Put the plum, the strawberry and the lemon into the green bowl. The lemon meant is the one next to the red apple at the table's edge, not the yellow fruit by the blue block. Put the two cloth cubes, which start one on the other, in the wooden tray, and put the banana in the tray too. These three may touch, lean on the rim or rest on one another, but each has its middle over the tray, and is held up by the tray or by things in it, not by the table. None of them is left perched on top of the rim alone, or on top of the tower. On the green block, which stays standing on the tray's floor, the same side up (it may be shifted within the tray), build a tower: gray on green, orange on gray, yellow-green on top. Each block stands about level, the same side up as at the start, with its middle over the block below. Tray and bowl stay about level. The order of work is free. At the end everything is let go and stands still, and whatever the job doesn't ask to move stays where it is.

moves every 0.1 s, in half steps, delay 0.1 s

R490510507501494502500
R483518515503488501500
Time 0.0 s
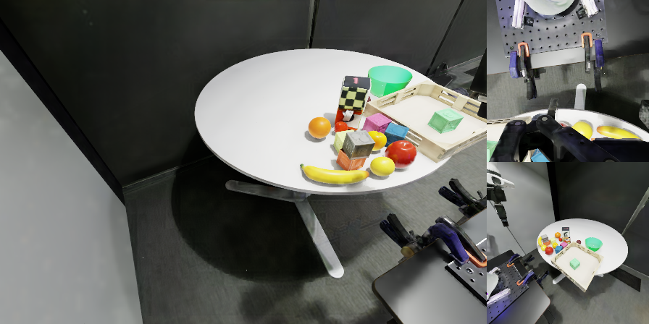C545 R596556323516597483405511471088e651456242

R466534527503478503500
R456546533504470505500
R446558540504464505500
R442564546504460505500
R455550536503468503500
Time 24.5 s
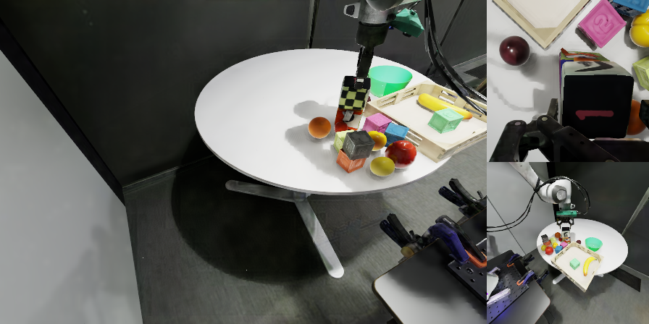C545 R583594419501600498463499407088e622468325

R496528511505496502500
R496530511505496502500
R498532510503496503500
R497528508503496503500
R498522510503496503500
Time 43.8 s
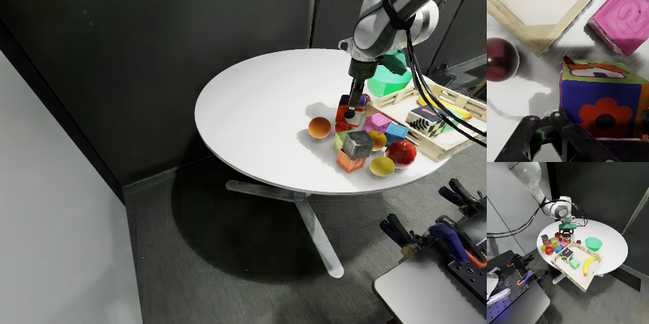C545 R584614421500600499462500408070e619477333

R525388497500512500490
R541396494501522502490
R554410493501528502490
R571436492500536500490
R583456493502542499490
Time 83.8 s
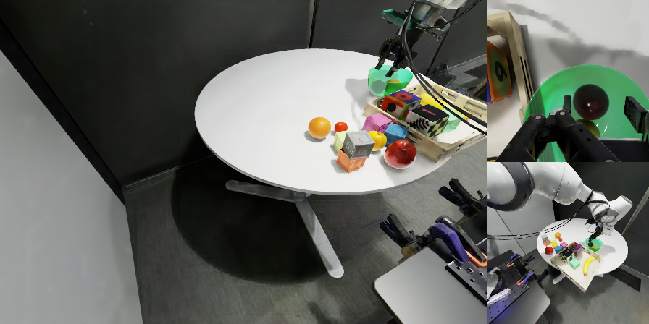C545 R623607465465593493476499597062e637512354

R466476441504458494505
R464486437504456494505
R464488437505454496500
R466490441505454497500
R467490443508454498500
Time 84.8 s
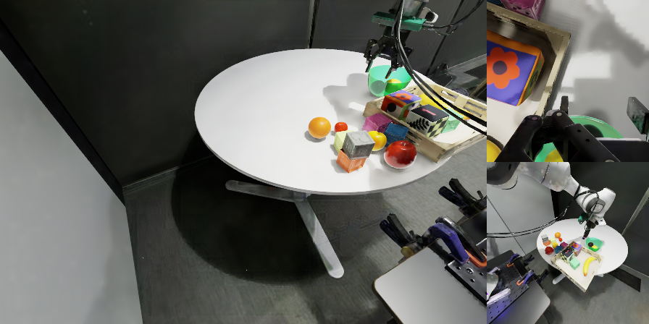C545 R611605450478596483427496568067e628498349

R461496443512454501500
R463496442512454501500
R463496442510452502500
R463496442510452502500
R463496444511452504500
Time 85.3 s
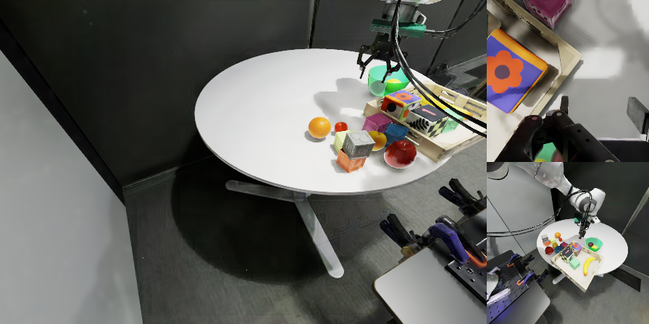C545 R604606443484597481410493543067e625492346

R463496444512454503500
R463498444513454505500
R463498442513452505500
R463496442511452506500
R463496442511452506500
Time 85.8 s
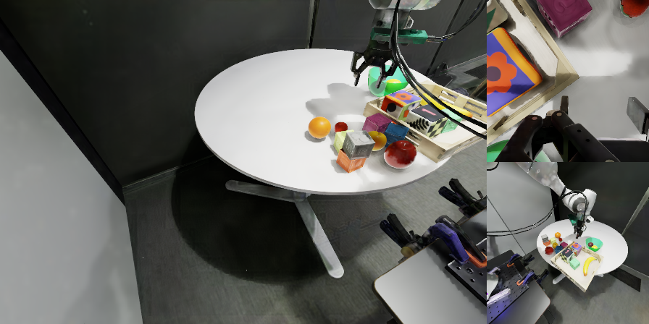C545 R597607436487598482402490514067e623487342

R463496444511452506500
R464496446511452506500
R464498446511452506500
R462498447511452506500
R462498447512452508500
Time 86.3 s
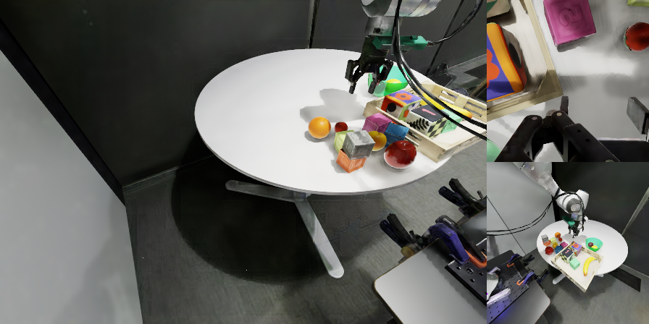C545 R591609428490598483402487484067e622483339

R462498445510452508500
R462498447510452508500
R464496446510452508500
R465496448510452508500
R465496448509452509500
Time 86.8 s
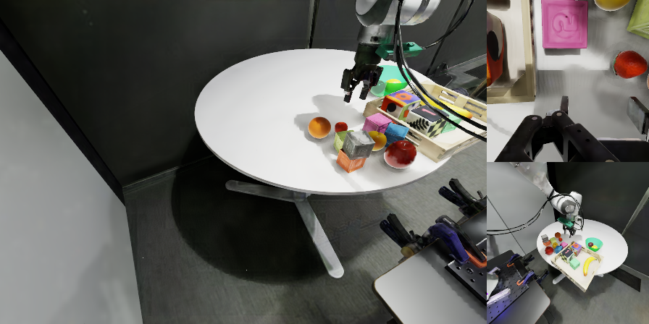C545 R584611421490598483412484455067e621480337

R466496450509452511500
R464498450509452511500
R468498453509456511500
R472496458507460510500
R476494463506466508500
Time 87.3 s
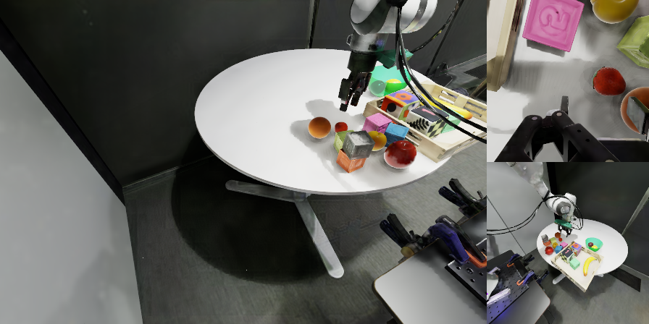C545 R578613414490598482427481434067e621479336

R486490474507476506500
R488490479507482506500
R488490479507482506500
R487490477506482508500
R485492476506480508500
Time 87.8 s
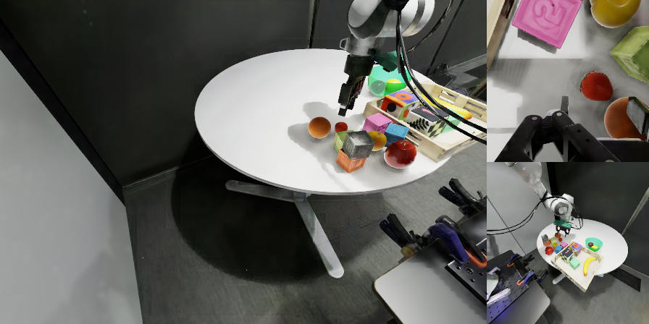C545 R575614410490598481439479424067e621478335

R485492476505480506500
R488490479507484506500
R491490484506490504500
R495488489506494504500
R498488490506496504500
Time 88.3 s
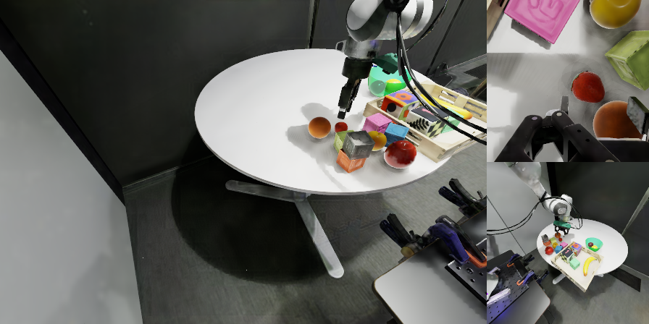C545 R573614408490598480446478419067e621478335

R498486492506498504500
R496486491506498504500
R498488490
R500490491
R500496496
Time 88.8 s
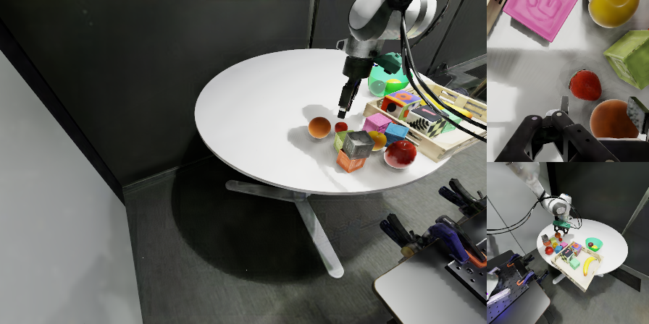C545 R573613407489598482447479418067e622477334

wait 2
R499504503
R499504503
R499502503
R499502503
R497502503
R497502503
R497502503
R497502503
R499522503
R499540503
R499554503
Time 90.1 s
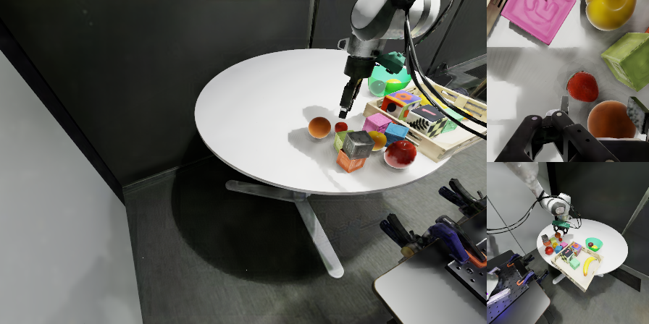C545 R573613407489598483447479418067e622476334

R499558503
R498552505
R499542507
R499528512
R499522512
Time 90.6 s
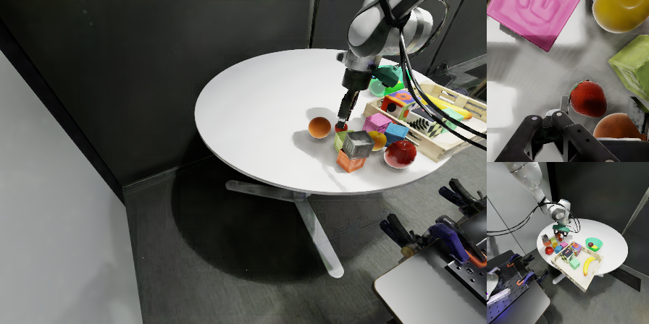C545 R573622406488598482447479418067e622480337

R499520512
R499522512
R501526511
R501528511
R501522511
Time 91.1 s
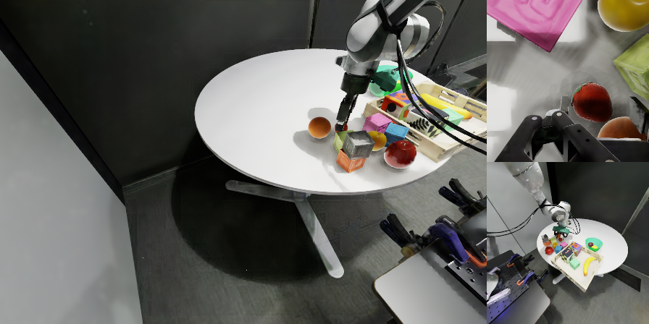C545 R573625406488598482447479418067e621482338

R501516511
R501510511
R501506511
R502504508
R502504504
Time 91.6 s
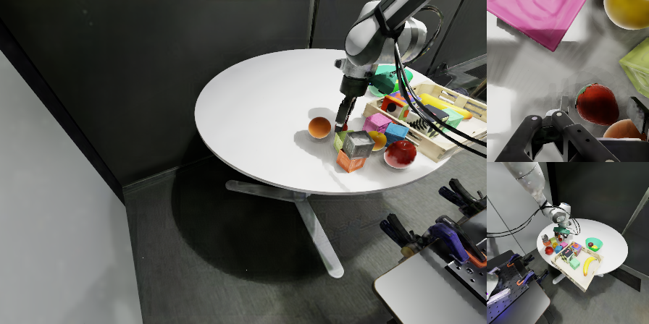C545 R573627407488598483447479418067e621484339

hold
hold
hold
hold
hold
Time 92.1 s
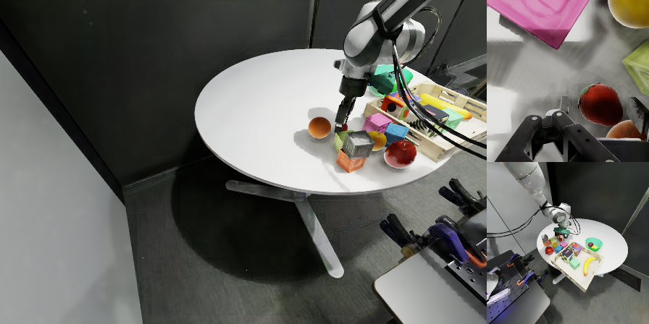C545 R573627407489598483447480418067e620484340

hold
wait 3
R500498500500500500460
R500498500500500500460
R500498500500500500460
R500498500500500500460
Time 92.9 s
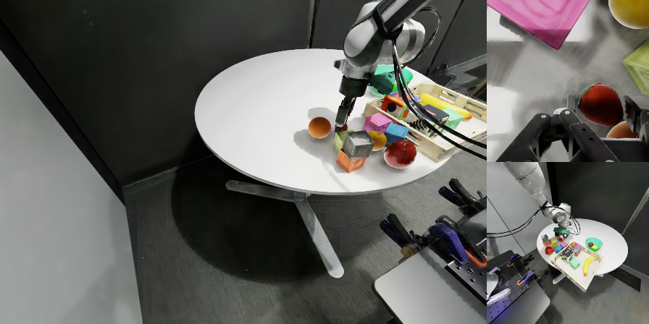C545 R573627407489598483447480418045e620484340

R500498500500500500460
R499498498500500500460
R501498497500500500460
R501498497500500500460
hold
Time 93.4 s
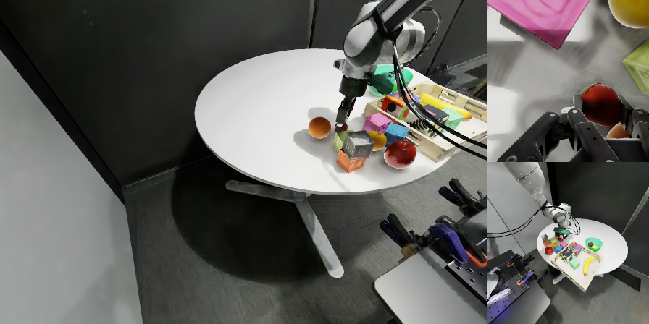C545 R573627408489598483447480418041e621483339

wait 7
R502484499
R503470501
R516452510
R530438517499502498490
R556428536501502497490
R580424554503502497490
R587434561505500496490
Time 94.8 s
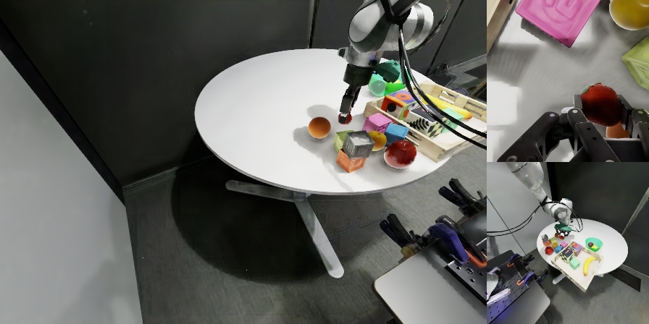C545 R578617413489598485446482418041e623480337

R586446562505500496490
R578458559
R550476541501498497490
R549480544503498497490
R553480548
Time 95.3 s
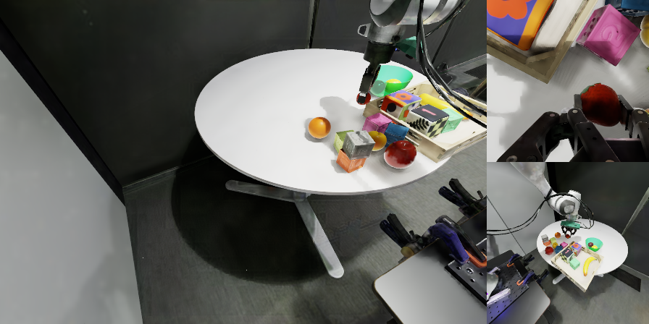C545 R592608422491599489444486418041e628476335

R563476555503500497490
R552482546
R556484549503500497490
R557486553
R565486560503498497490
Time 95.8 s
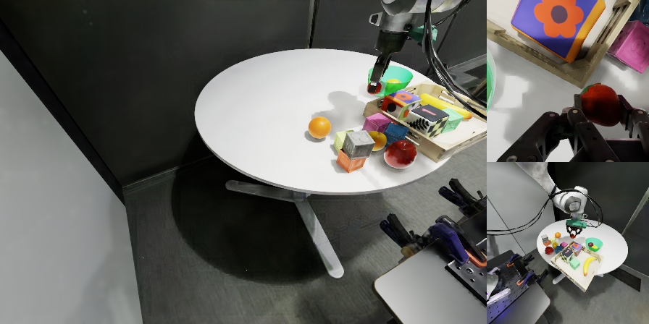C545 R603604430493599491443489419041e631477336

R550492552
R555498556503498497490
R558504559
R566504567503498497490
R550508556
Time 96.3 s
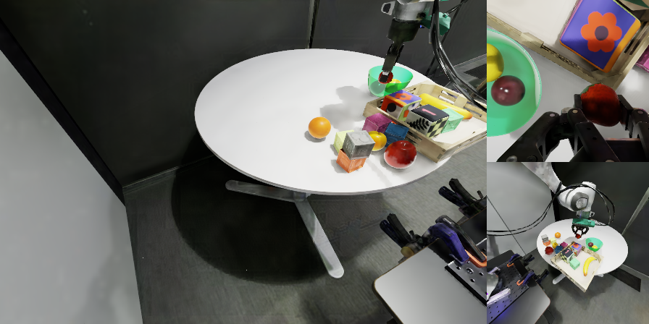C545 R614600439496600494443493418041e633478337

R554510561503500497490
R558512564
R567514570503500497490
R553514557
R556522560503498497490
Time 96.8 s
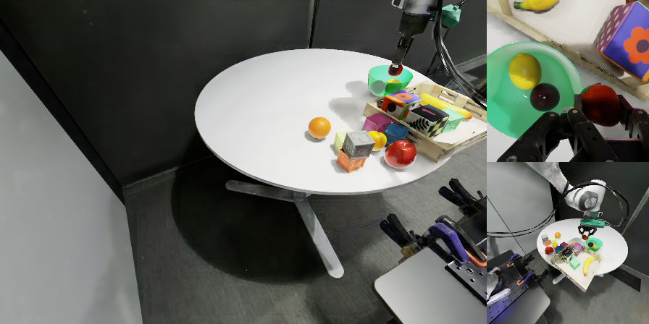C545 R626599448497600497441496419041e636483341

R558530564
R554532561503498497490
R554544559
R552554555501500497490
R538570544
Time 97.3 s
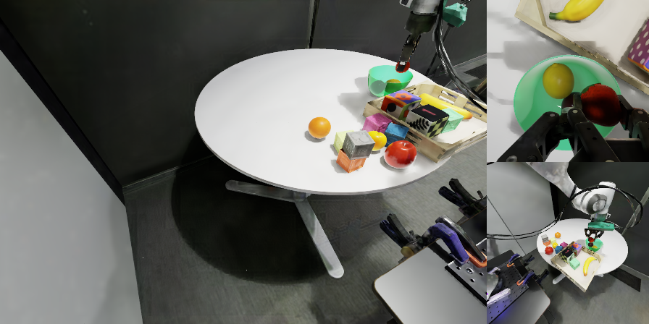C545 R636602456499600500441499419041e639489345

R525576535
R513570527
R506562523
R504552522
R504546522
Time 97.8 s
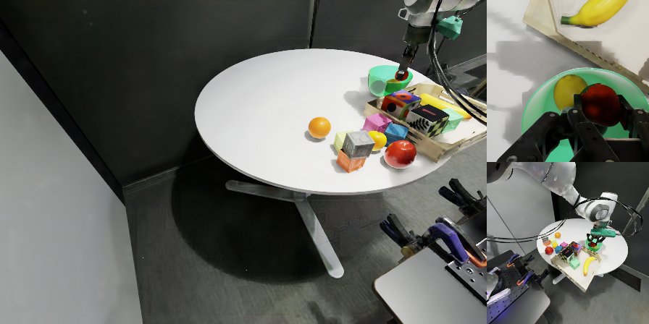C545 R639612458500600498440498420041e640497349

R503542521
R505540520
R504538518
R504534518
R503534516
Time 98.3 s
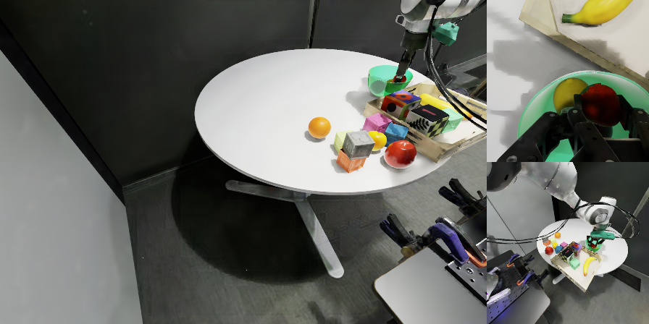C545 R639615458500600498440498420041e640500350

R503538516
R503540516
R503540516
R504540514
R504540514
R504540514
R502540510
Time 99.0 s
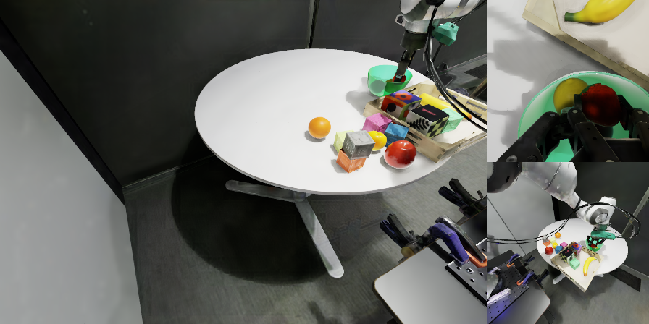C545 R639615459500600499441499419041e640500350

R502540508
R503540505
R503540505
R503540505
R503540505
R503540505
R503540505
R503540505
R503540505
R503540505
R503540505502498499514
R502538504502498499509
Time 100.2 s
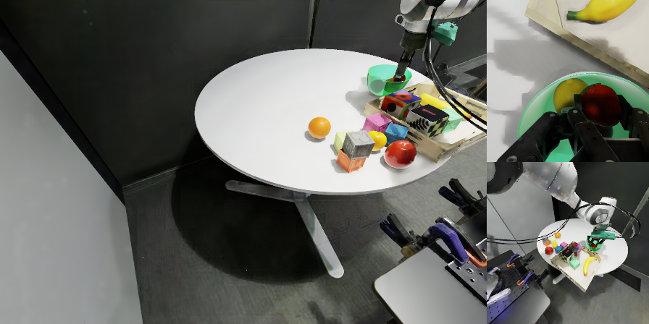C545 R639615460500600499441499419041e640501351

R502538504502498499509
R502534504
R501522502
R499520503
R498520501
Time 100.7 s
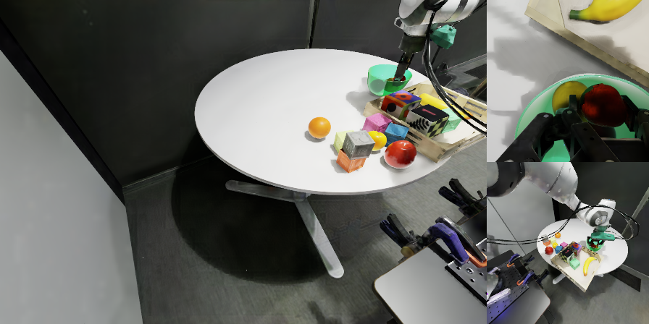C545 R639617460500600500441500419051e640501351

R498520501
R498520501
R498520501
R498520501
R498520501
R498520501
R500506500
R498490501
R497466499
R497444497
R487426482500504500500
R475414465498506501500
R460416437496512502535
R447424414495518503535
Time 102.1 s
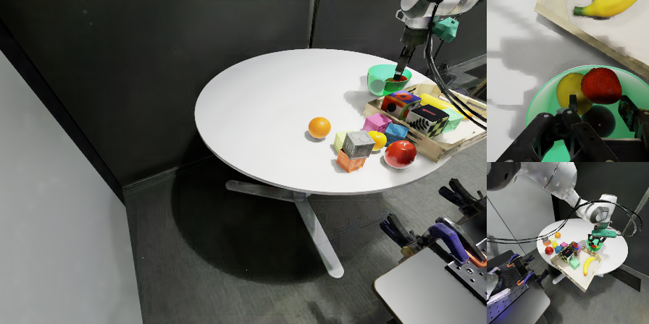C545 R638610461501600502441502420053e639497349

R441434401495522503532
R439444396496524502523
R439452392498526501514
R438456390499526503505
R456462408499522503500
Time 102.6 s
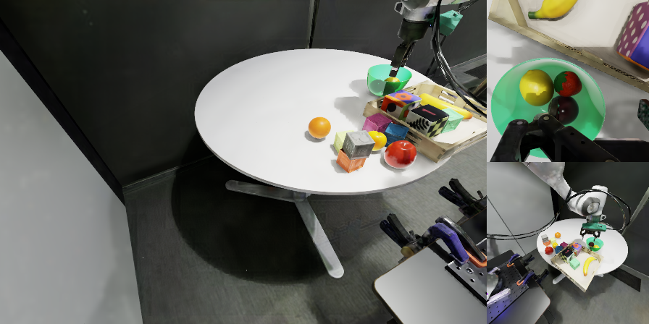C545 R626603448501600500432501427085e635484342

R457464407499522503500
R455466406501524502500
R448466401501526502500
R457468416501522502500
R455468413501522502500
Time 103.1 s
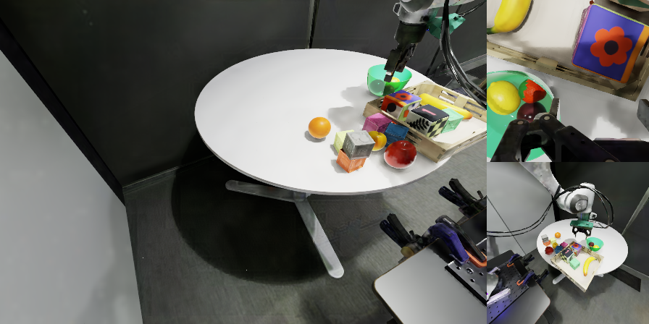C545 R617601435501600500425500434085e632475334

R455470411501524502500
R449470404501526502500
R458472418501522502500
R457472416501522502500
R456474414501524502500
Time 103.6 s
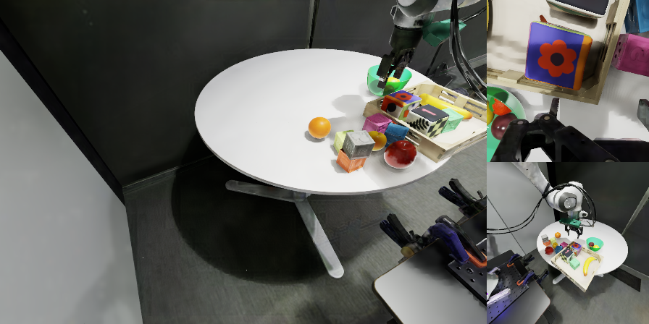C545 R608599423501600499418501442085e629468327

R450474406501526502500
R460476422501522502500
R456476419502522504500
R455476417503524503500
R451478408502526504500
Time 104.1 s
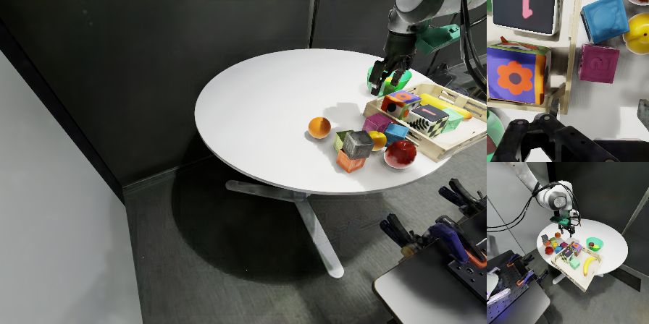C545 R600599411501600499412501452085e626463320

R460478422501522502500
R456478419501522502500
R453478418501524502500
R448480411501526502500
R459480424501522502500
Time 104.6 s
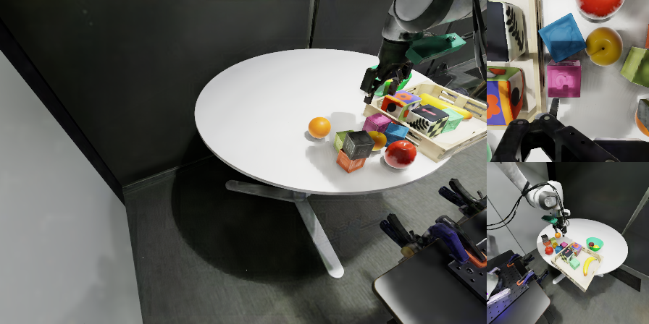C545 R591599399501600499407501462085e624460314

R457480421503522503500
R456482419503524503500
R450482411501526502500
R459482424501520502500
R459482426501520502500
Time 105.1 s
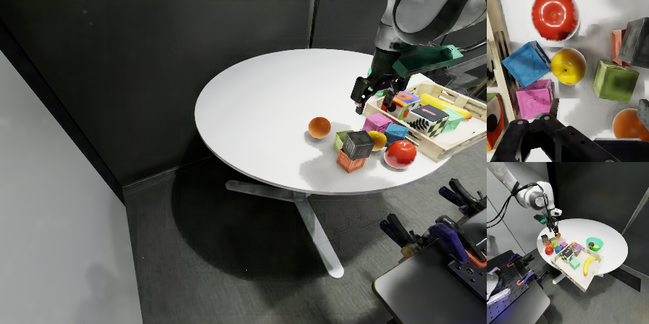C545 R581599387501600499404501473085e622457308

R465482433503520501500
R468484435503520501500
R470484439503518501500
R479484450503514501500
R485484458503512501500
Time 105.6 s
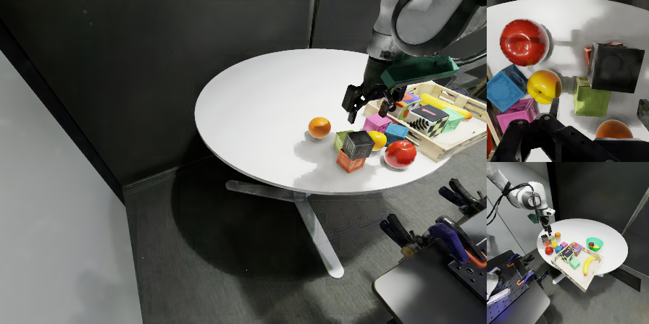C545 R574599377501600499402501481085e621456304

R490484465503510501500
R492484468503510501500
R490484469501510502500
R490486469500510500500
R488486470500510500500
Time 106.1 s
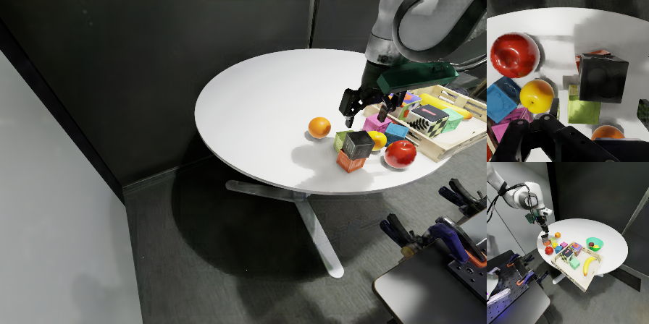C545 R572599374500600500401500485085e621455302

R488486470502508499500
R493484475503508501500
R499484478503506501500
R503484483
R504484485
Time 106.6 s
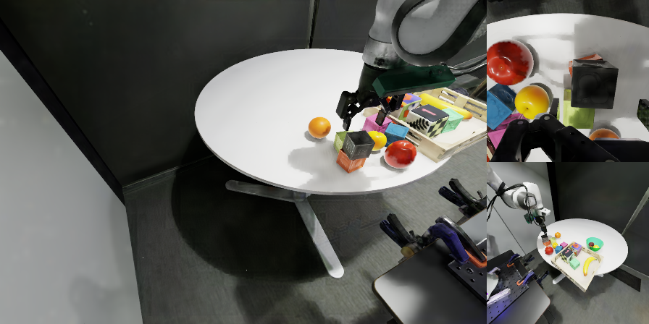C545 R570599372500600500401500487085e621455301

R502484486
R503484488
R503486488
R502488490
R502494495
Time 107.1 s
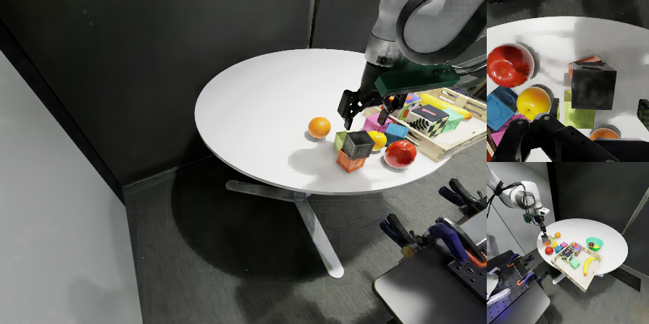C545 R570597370500600500401500488085e622454299

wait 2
R499504503
R499504503
R499504503
R499504503
R499504503
R499504503
R499504503
R499504503
R499502503
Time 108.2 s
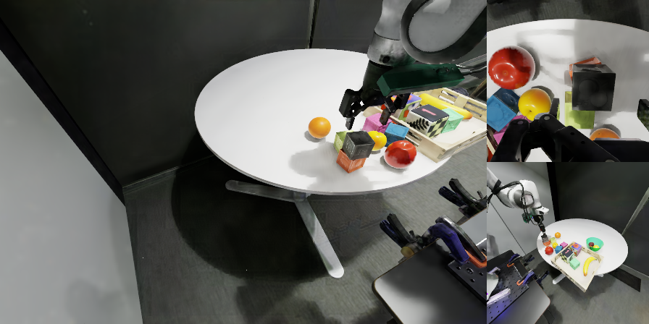C545 R571597370500600501401500489085e622453298

R499500503
R498500505
R498500505
R498500505
hold
hold
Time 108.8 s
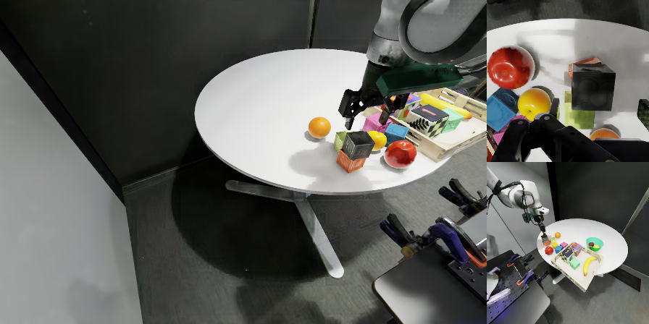C545 R570597370500600501401500489085e622454299

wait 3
R501518497
R504538498500502500500
R504552498
R502558499
R502554499
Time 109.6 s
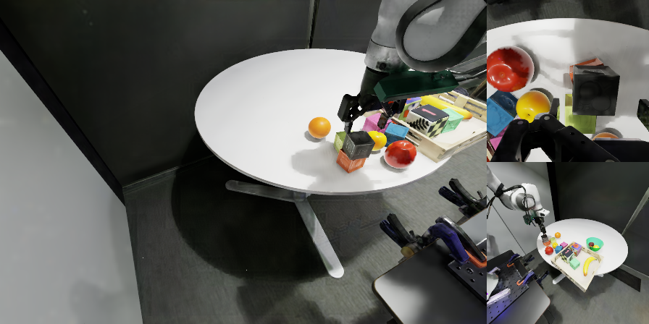C545 R571602370500600500401500489085e620455302

R501544502
R502530504
R500522504
R501518506
R501518506
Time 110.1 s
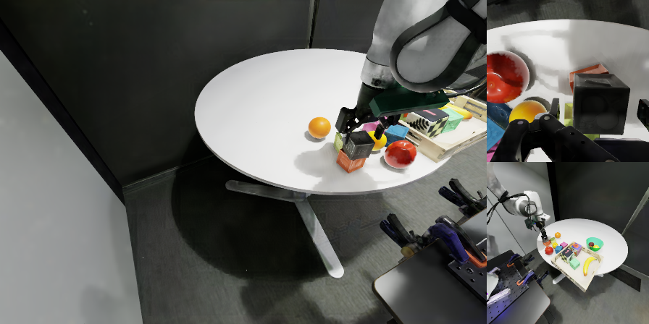C545 R571609369500600499401500489085e618458307

R501520506
R503520505
R503518505
R502512508
R502506508
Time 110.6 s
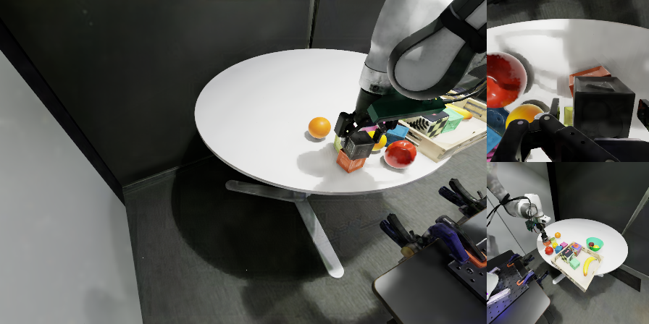C545 R571612369500600499401500489085e617459309

R501502506
R501500506
R503500505
R503500505
hold
hold
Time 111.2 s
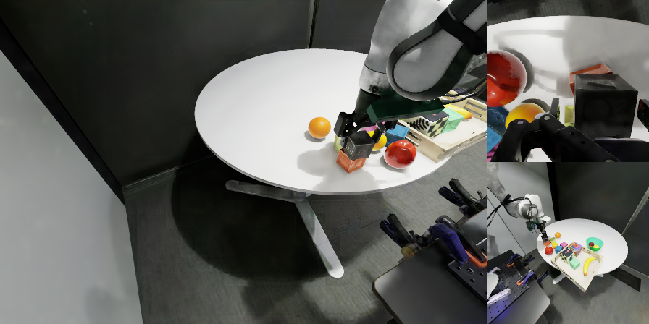C545 R571612370500600500401500490085e616459310

hold
R498500496
R500500496
hold
hold
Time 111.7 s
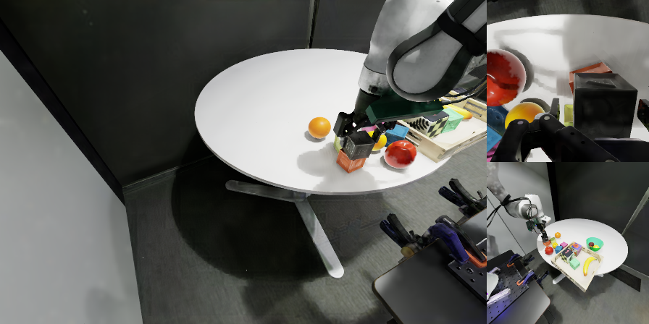C545 R571612370500600501401500490085e616460310

hold
hold
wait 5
R500498500500500500460
R500498500500500500460
R500498500500500500460
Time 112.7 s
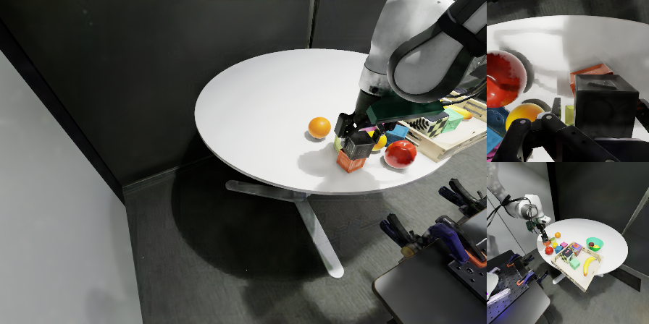C545 R571612370500600501401500490077e616460310

R500498500500500500460
R500498500500500500460
R500498500500500500460
R502498499499500498460
R502498499499500498460
